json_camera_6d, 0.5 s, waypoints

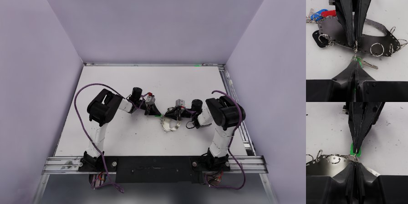R 90 79 901, -98 -5 18, 13 -86 49, 2. L 40 75 914, 95 31 -1, -25 76 -60, 2. Camera 854, 0 -52 -86
{"right": {"position": [0.090, 0.079, 0.901], "rotation": [-0.133, -0.506, -0.852, 0.134, -0.861, 0.490], "gripper": 0.002}, "left": {"position": [0.040, 0.075, 0.914], "rotation": [0.176, -0.577, -0.797, -0.251, 0.757, -0.603], "gripper": 0.002}}

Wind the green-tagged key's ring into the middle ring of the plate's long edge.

{"right": {"position": [0.085, 0.078, 0.905], "rotation": [-0.136, -0.509, -0.850, 0.138, -0.860, 0.492], "gripper": 0.000}, "left": {"position": [0.041, 0.074, 0.913], "rotation": [0.174, -0.572, -0.802, -0.255, 0.760, -0.597], "gripper": 0.000}}
